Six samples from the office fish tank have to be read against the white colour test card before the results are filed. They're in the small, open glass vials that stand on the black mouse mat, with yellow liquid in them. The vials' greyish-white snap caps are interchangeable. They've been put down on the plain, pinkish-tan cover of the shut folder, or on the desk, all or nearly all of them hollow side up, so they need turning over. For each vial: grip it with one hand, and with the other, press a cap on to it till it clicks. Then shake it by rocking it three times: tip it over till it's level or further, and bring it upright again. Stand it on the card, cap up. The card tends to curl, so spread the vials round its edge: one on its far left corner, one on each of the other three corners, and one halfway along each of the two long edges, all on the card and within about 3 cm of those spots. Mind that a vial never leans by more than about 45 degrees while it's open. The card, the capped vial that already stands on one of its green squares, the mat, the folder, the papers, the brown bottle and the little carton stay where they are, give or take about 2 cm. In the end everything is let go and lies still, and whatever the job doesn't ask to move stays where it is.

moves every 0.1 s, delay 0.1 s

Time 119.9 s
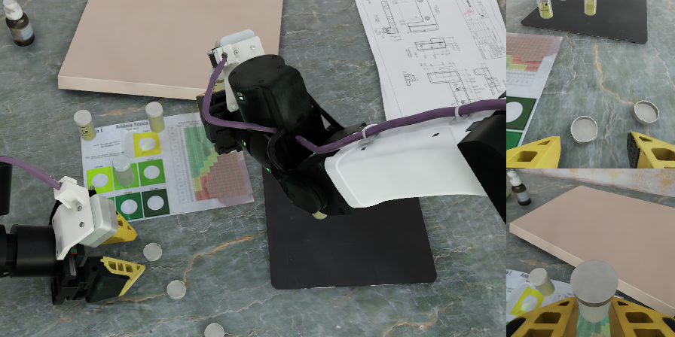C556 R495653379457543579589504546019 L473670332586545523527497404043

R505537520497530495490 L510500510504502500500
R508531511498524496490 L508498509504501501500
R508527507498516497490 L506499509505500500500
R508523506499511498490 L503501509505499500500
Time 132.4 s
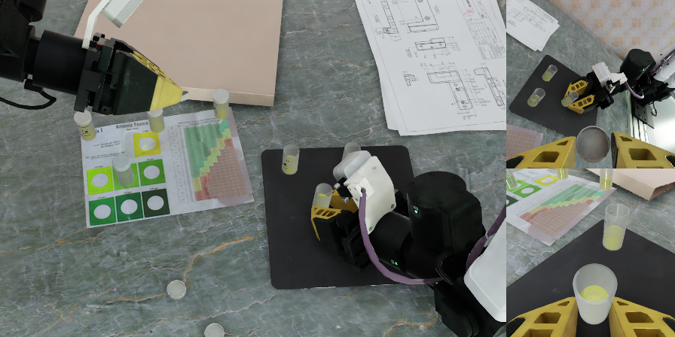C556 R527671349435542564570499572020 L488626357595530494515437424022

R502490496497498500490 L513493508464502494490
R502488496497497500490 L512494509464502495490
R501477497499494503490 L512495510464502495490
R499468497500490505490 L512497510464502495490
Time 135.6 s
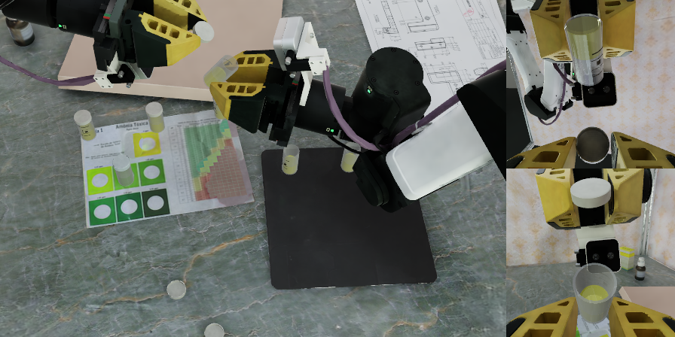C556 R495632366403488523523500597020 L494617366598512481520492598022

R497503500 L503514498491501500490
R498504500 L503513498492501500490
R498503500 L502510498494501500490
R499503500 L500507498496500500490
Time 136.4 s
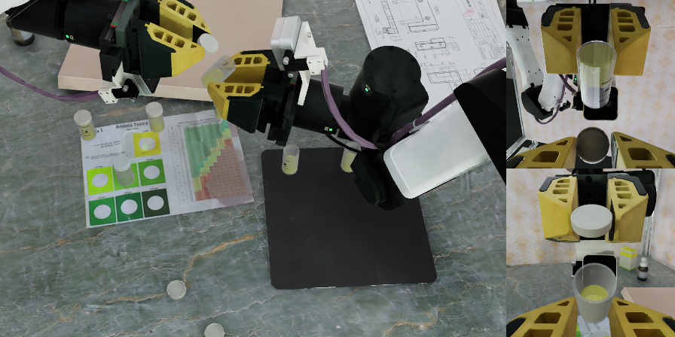C556 R494633366403488521521500598020 L494620365597510479520502598022

R500502501
hold
hold
hold
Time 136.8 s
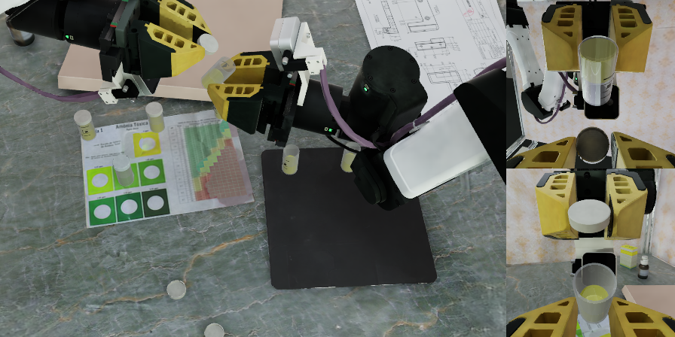C556 R494633366403489521521501598020 L494620365597510479520502598022

hold
L500498501
L500498501
L500498501
R498496500501501500490 L500498501501500500506
R497492500502502499490
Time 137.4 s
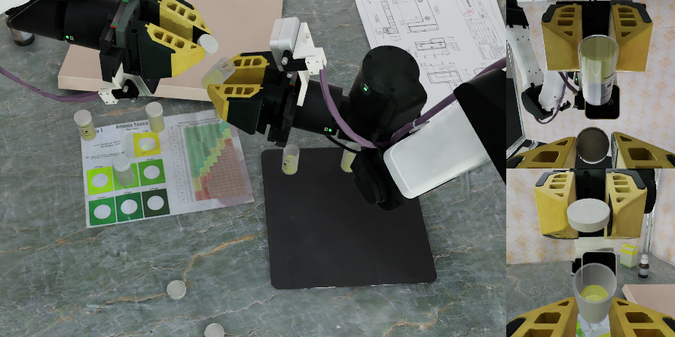C556 R494633366403489521521502598020 L494620365597510479521502598022

R495489500503502500490
R494485502503502500490
R494480503504503501490
R495477504505503501490
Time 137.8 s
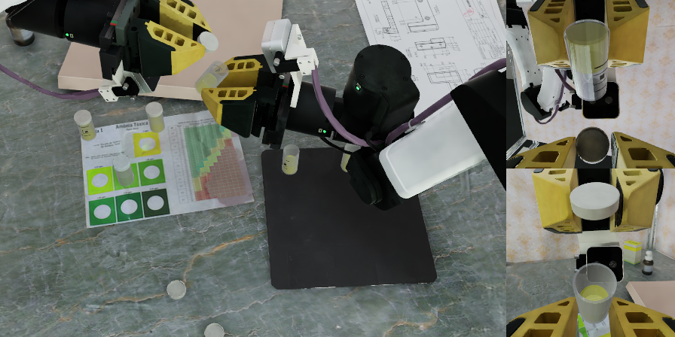C556 R492634366402492520520504598020 L495620366597510479521501598022

R495477503505503501490
R494474503506503502490
R495474503506503502490
R495475502506503502490
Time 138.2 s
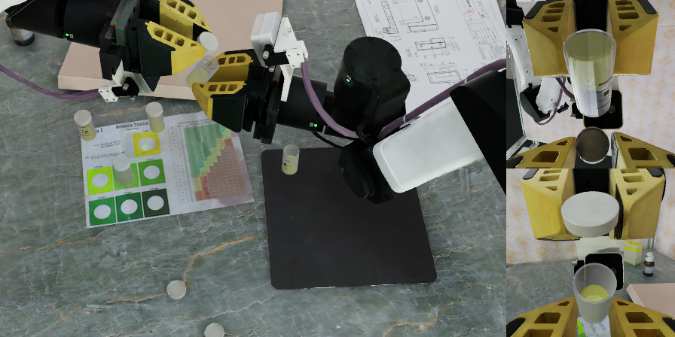C556 R489633367402492520520504598020 L495620366597510479521501598022

R499476502506503502490
R502476501506503502490
R504476501506503502490
R506475500506503502490
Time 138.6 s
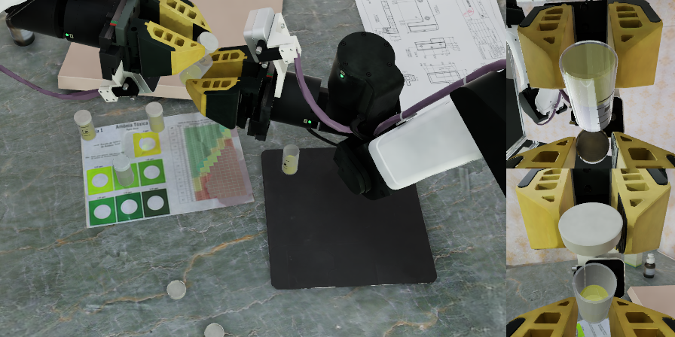C556 R488632367402493520520505598020 L495620366597510479521501598022

R506475501507503503490 L500502500
R506475501508503503490 L499504501500500502500
R506476501508503503490 L499505501
R506474502508503504490 L499505501
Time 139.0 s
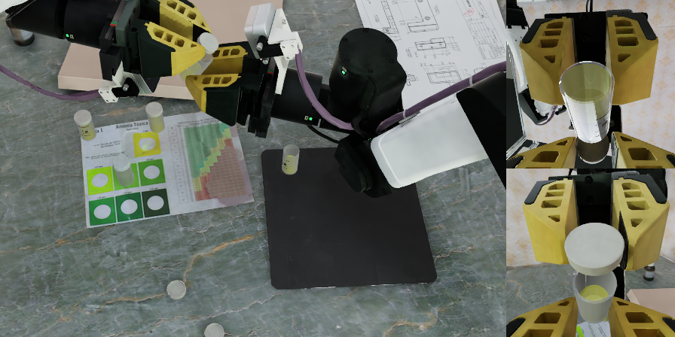C556 R488630367402492520520504598020 L495620366597510479521501598022

R507473502508503503490 L498505501500499503500
R507472502509503502490 L498504501500499503500
R507473501509503502490 L498504501500499503500
R506475501508503502490 L499504500501500503500
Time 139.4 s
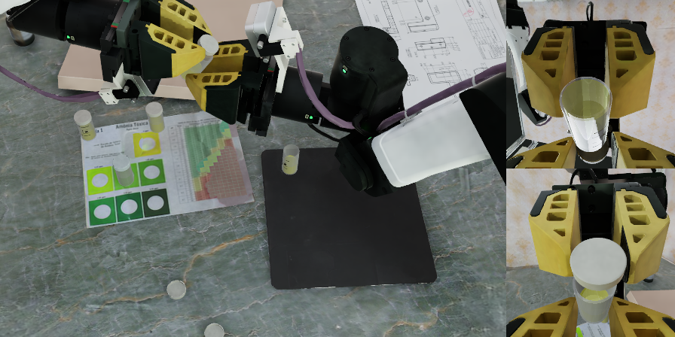C556 R488630366402492520520503598020 L495621366597510479521502598022

R505477501508503504490 L499504500
R505478501508503505490 L499503500
R505478501508503505490 L499502501
R506478502508503504490 L500502501
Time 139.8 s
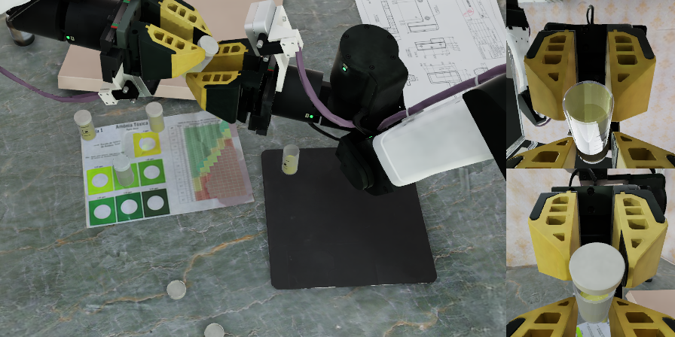C556 R488629367402493521521503598020 L494621366597511479521503598022

R506478501508503504490
R506478501508502504490
R506478501508502504490
R505478500508502504490
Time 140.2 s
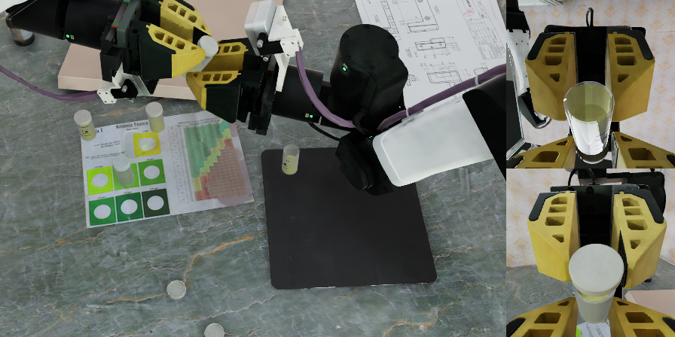C556 R488629367403492521521503598020 L494621366597512479521502598022

R504479499507501504490
R504480499507501504490 L500502500
R503481498507501504490 L499503500
R503483498506501504490 L499504500
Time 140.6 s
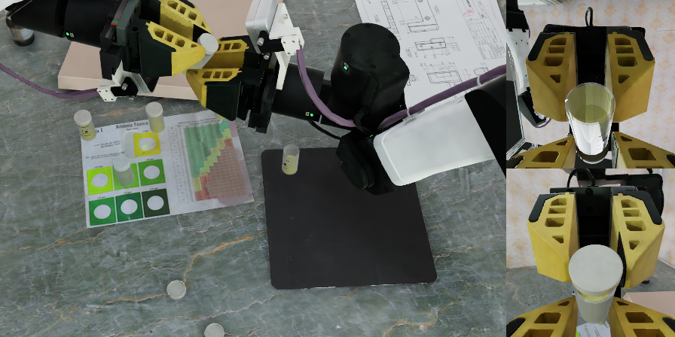C556 R489627367403491522522501598020 L494621366597512479521501598022

R501491497504500502490 L500504499
R500495498503500501490 L500506499
R500495498 L500506500
R500495498 L499506500
R501496498 L499506500
R501496498 L500505500
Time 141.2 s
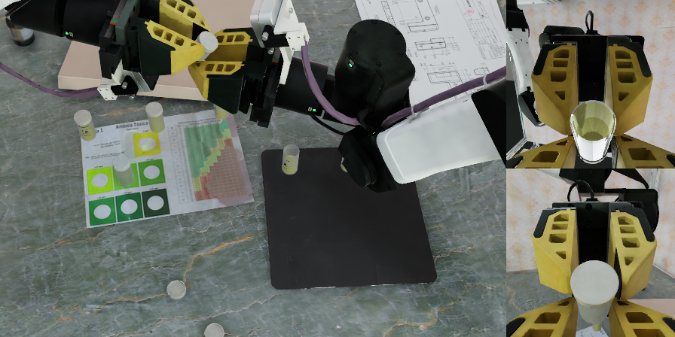C556 R489625367403489523523499597020 L494620366597511479521500598022

R501496499 L500505499
R500496499 L500505499
R500496499 L500504500
R500496499 L500504500
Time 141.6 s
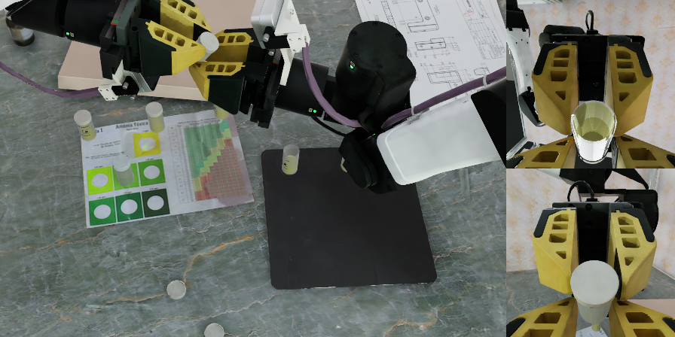C556 R490625367403489523523499597020 L495620366597511479521500598022

R500496499 L500504500
R500495499 L500504500
R500495499 L500503500
R500495500 L500503500
R500495500 L500503500
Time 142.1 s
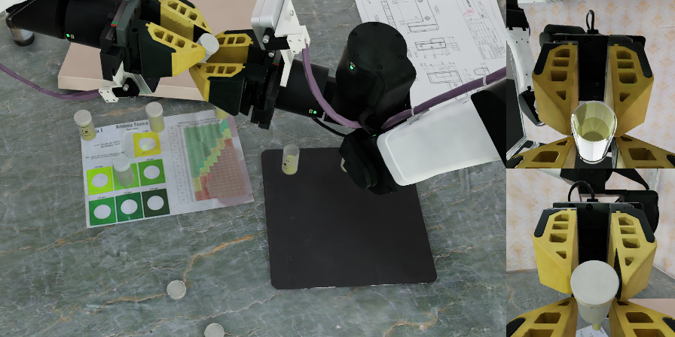C556 R490626367403489523523499597020 L495620366597510479521501598022

R500495500 L499503500
R500495500 L499503501
R500495500 L500503501
R500495500 L500503500
R500496500 L500503500
R500496500 L500503500
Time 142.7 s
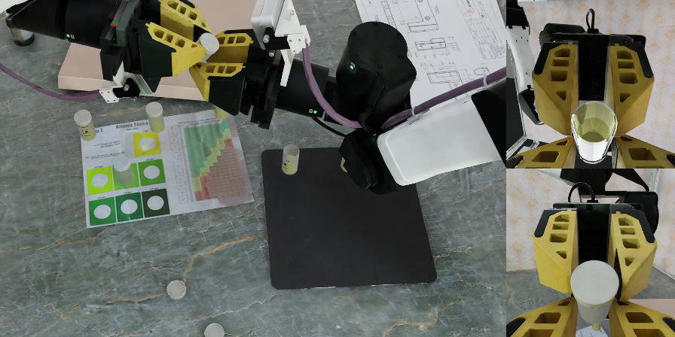C556 R490625367403489523523499597020 L495620365597510479521501598022

R500496500 L500503500
R499501500500499500490 L500500500500500501514
R498505499498499499490 L501497499500500500500
R498509500497499499490 L501496499
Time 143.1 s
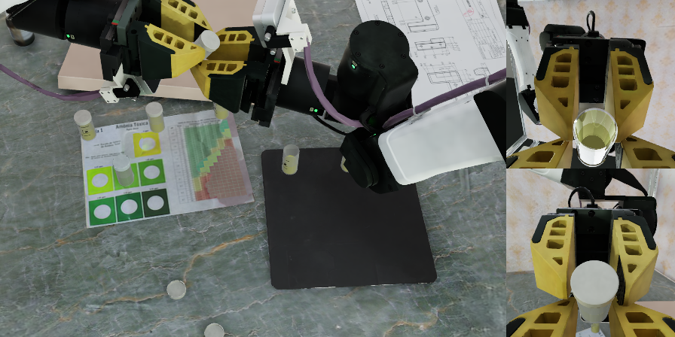C556 R490624367403488523523498597020 L495620365597510479521501598027

R497510499496499498490 L501498500501500500494
R497511499496499498490 L500498500501500500509
R497511499496499498490 L500498500501500500511
R499515499496499498490 L500498500501500500507
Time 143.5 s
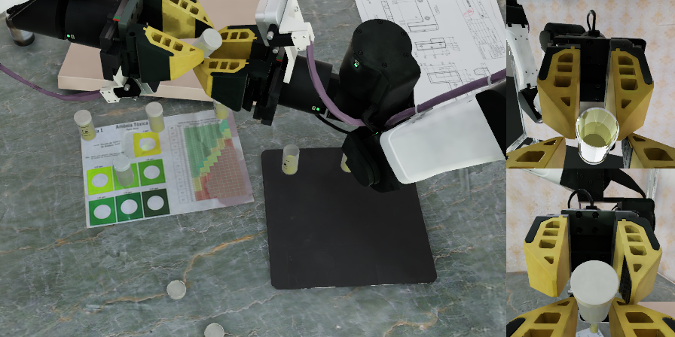C556 R491624367404488523524497597020 L495620366597509479521501598039

R501519497496498498490
R506525496494500495490
R510531495493502492490
R514539492491505487490 L500498500517501497500
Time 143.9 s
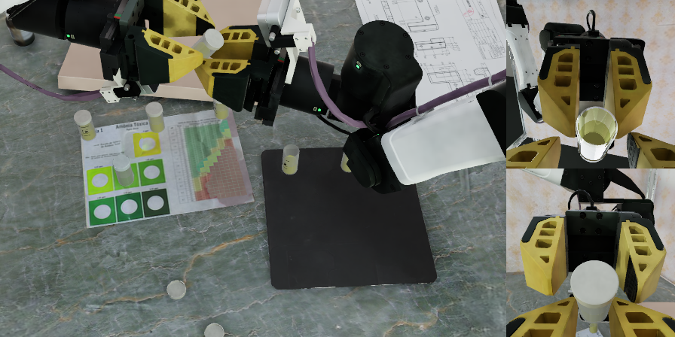C556 R491624367404487523524496597020 L495620366597509479521502598043

R517548492488507483490 L500497500534503493500
R517556491483508480490 L500496500557505488500
R517576492475511475490 L501483502573509481500
R511597499468509474490 L502476502559508481500
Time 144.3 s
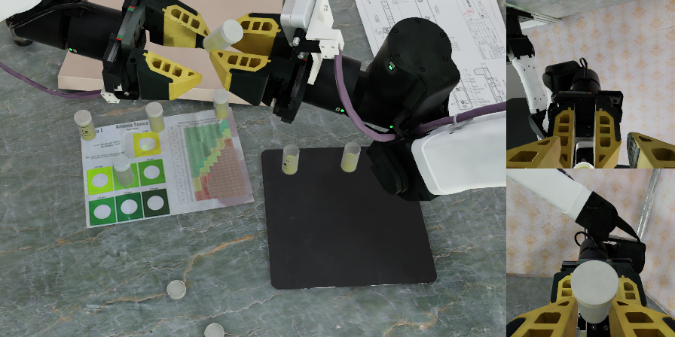C556 R497613361405483526529481594020 L494626365596516479524477594043

R505605505465507476490 L502472501541506483500
R502602508465505479490 L502471501523503486500
R501597506466504480490 L502470501514502488500
R502594506467503481490 L502470501510501489500
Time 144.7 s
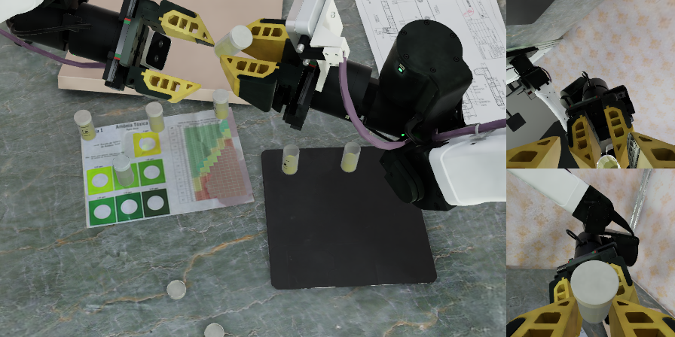C556 R499615360406488531533480592020 L494628365596518479528445579043

R502593505468503482490 L502470501508501489500
R501587504470502483490 L502472501506500490500
R499576503473501485490 L502473500504500491500
R504564496476503484490 L501478499522503488500
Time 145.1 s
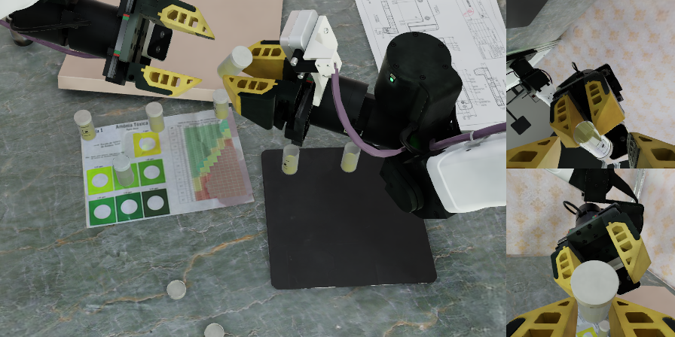C556 R499625361406498534534489593020 L494626366596516479527440575043

R508551488479505484490 L501480499537505486500
R511539485483505484490 L501483499545506486500
R509524483488505486490 L500487498548506487500
R506515484491504488490 L500491497545505488500
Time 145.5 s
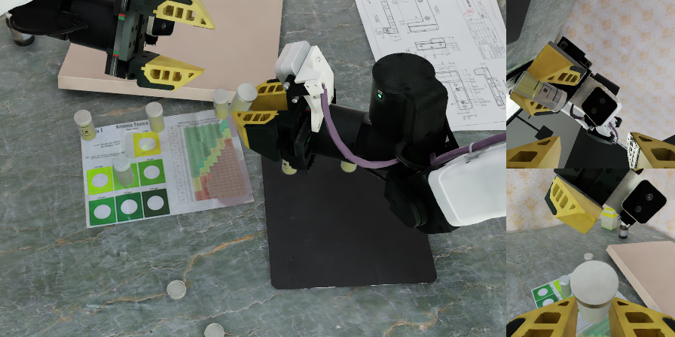C556 R502638360409515539539499592020 L495622367597513479522417552043

R505516484491503489490 L499494497541505489500
R506520485490502488490 L500494497539504490500
R505519487491501490490 L499494497530503492500
R505518487491502489490 L500494497532504491500
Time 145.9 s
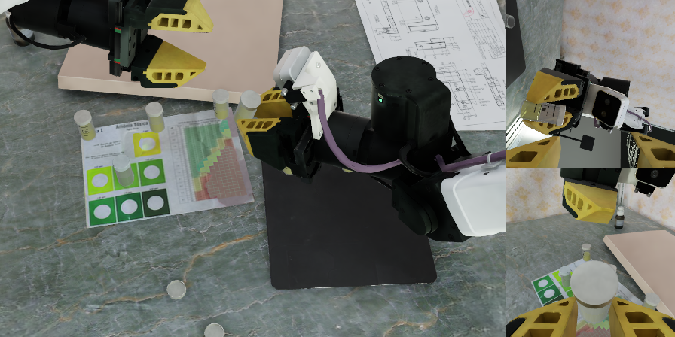C556 R503638358412522542543498590020 L495622367597512479516403516043

R505517485491502489490 L499493496537504490500
R505516485491502489490 L500493496537504490500
R504514487492501491490 L500493497526503493500
R503514489492500493490 L500493497517502495500
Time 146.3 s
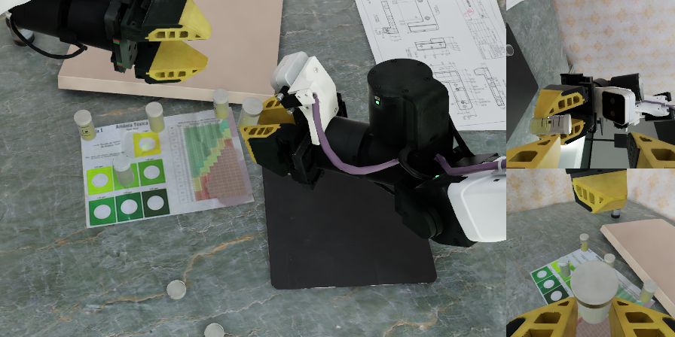C556 R504640356415528545546498589020 L495622367597512479509402485043

R502514490493499494490 L499493497510501496500
R501511490494498495490 L499493497506501497500
R500509489494497496490 L499493496503500498500
R500508490495498496490 L500493496
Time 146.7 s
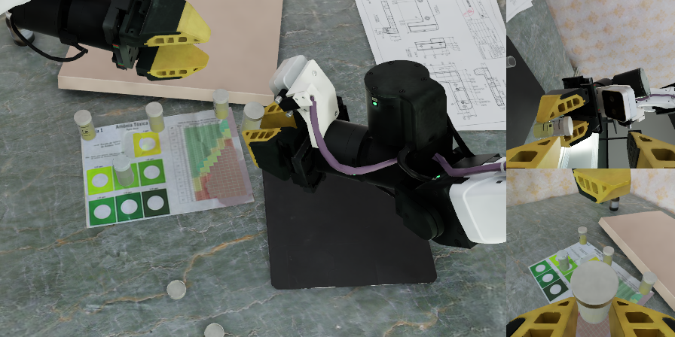C556 R505641356417531546548498588020 L495622367597512479507403475043

R500506493496498497490 L500494497
R501506496497499498490 L500495498
R501504498 L500497499
hold
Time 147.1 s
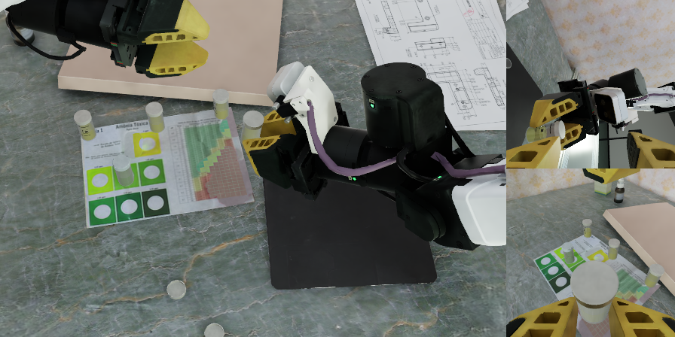C556 R505643354417535543546500589020 L495620366597511479506404473043

hold
hold
hold
hold
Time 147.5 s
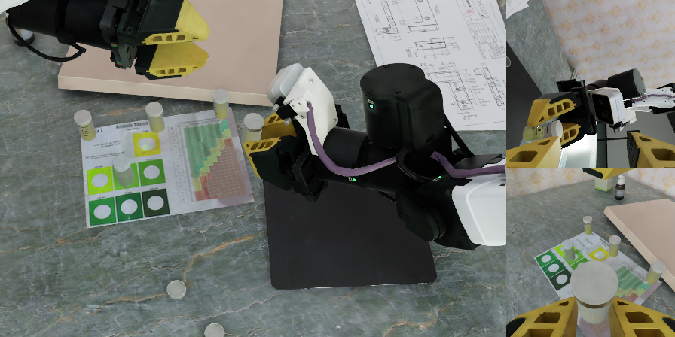C556 R505644353417536543546501589020 L495620366597511479506403475043

hold
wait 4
R499498500480508511490 L494499498504499501500
R499499500460516521490 L489497495507498501500
R499499500444523529490 L480494491515496503500
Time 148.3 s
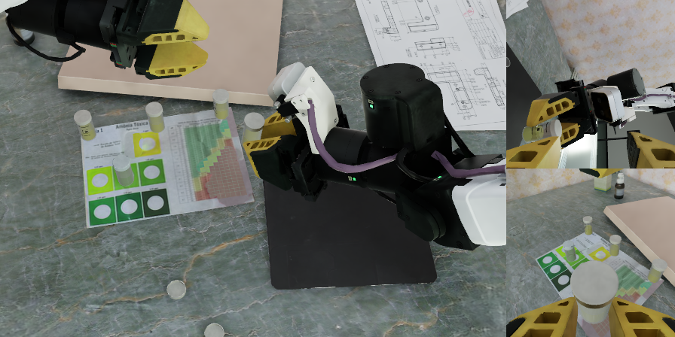C556 R505643353417536543549509587020 L494620366597511479505404474043

R499499500435526534490 L471492488520494505500
R500498501431528536490 L466494487524493508500
R500499501428529537490 L466498487527492509500
R500499501427530537490 L468506486526493511500
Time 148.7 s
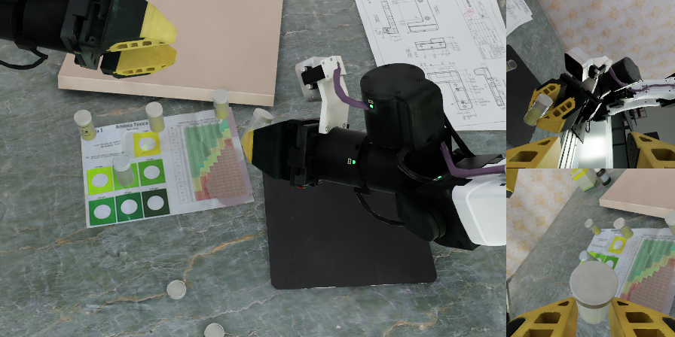C556 R505644353417536543555567549020 L486615360598515488509409459043

R499499501427530537490 L468511486526493512500
R500499501427530537490 L468514488526493513500
R500499502426531537490 L468517487526492514500
R500499502442524530490 L469519487526492515500
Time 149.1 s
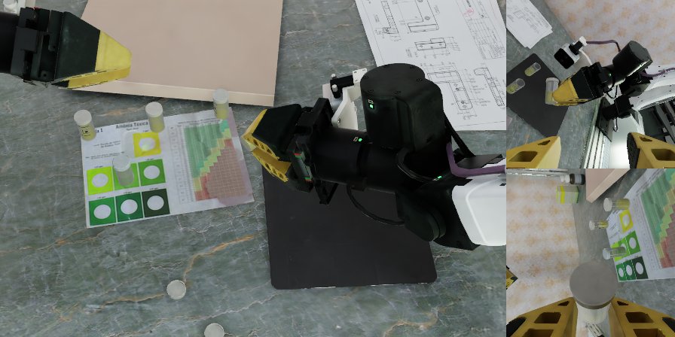C556 R505644353417536542534593487020 L477614354597523499518420443043

R500500502457518522490 L470520487526492516500
R500500502494503503490 L470523489526492517500
R500500502525490488490 L469526490525492518500
R500500502548481476490 L469530490524492519500
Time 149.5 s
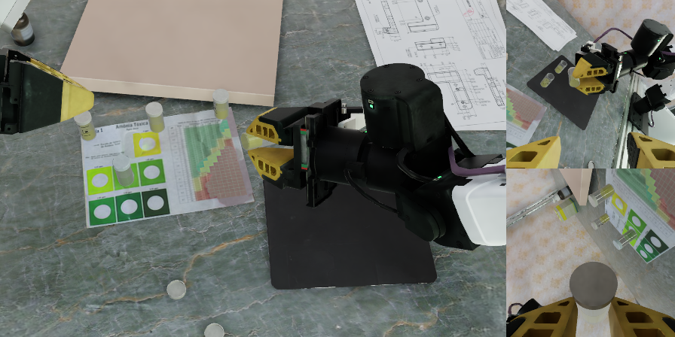C556 R505644353417536542509583446020 L466618346593533517534440427043

R501500502561476470490 L468532490523492519500
R500500502568473466490 L469535489522493519500
R501500502571472465490 L470536490521493520500
R500499502572471464490 L473535492518495519500
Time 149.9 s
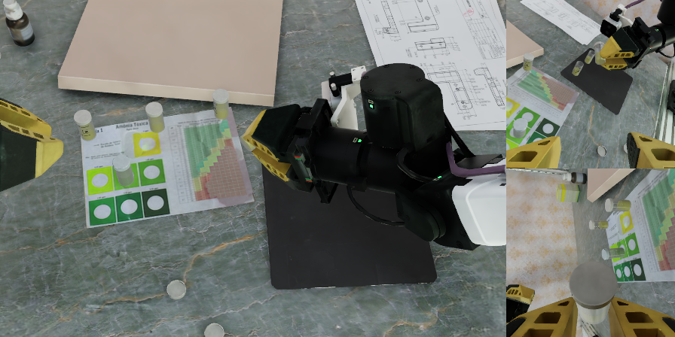C556 R505644353417536542540592500020 L458626339586540533548462421043

R501499502573471463490 L475534493516495518500
R500499502574470463490 L478531496513496516500
R501499502574470463490 L480530496510497514500
R500499502561476470490 L483527497508498512500
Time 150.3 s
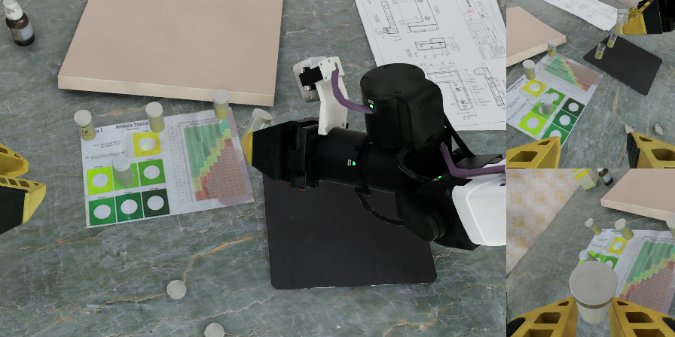C556 R505643353417536542556550567020 L452635334578544544556480420043

R500499502548481476490 L484525497507498511500
R500499502510496495490 L486523497506499511500
R500499502478510511490 L487521497506499511500
R500499502454520524490 L488519498504499509500
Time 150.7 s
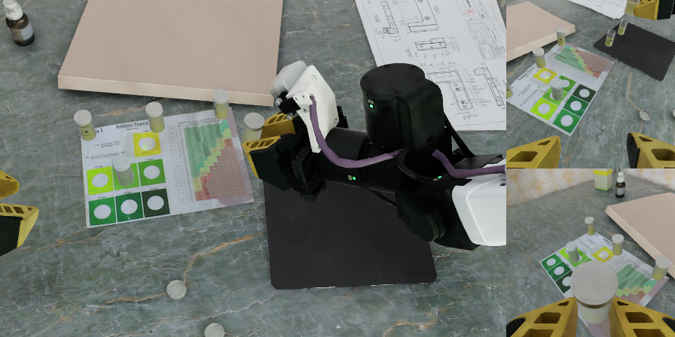C556 R505643353417536542548509587020 L449640332575546548559488420043

R500499502440525530490 L489519498503499508500
R500499502453520524490 L491514500502499506500
R500499502450521525490 L492513499501499506500
R500499502447522527490 L492512499501499505500
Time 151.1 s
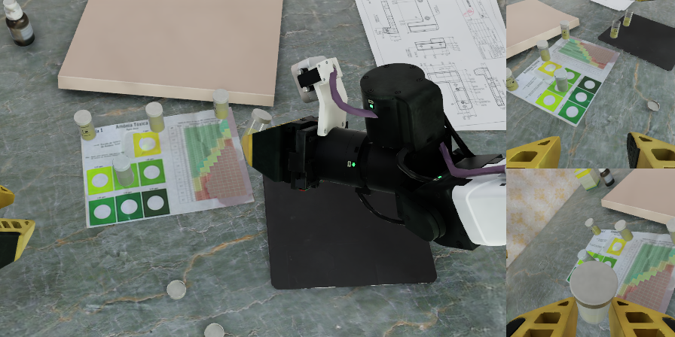C556 R505643353417536542556559559020 L447644331572547551560494420043

R500499502455519523490 L492512500500499505500
R500499502450521526490 L493512499499500504500
R500499502443524529490 L493513499499500504500
R501499502435527533490 L493514498499499504500
